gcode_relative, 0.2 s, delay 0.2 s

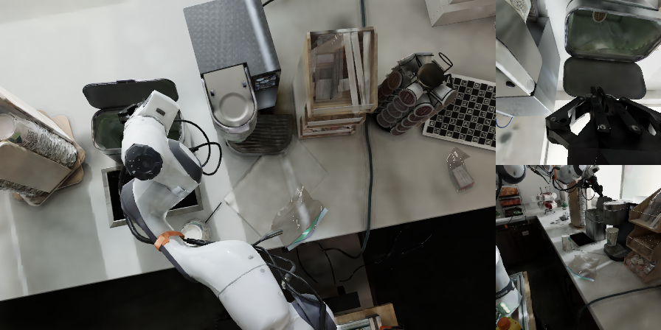R 768 268 350, 60 3 -80, 1 100 4, 9. Camera 375 96 1572, 15 -3 -99, -21 -98 0

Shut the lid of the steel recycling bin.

G91 G1 X26.3 Y-3.4 Z-2.3 A-0.3 B-0.9 C0.2 S0.2
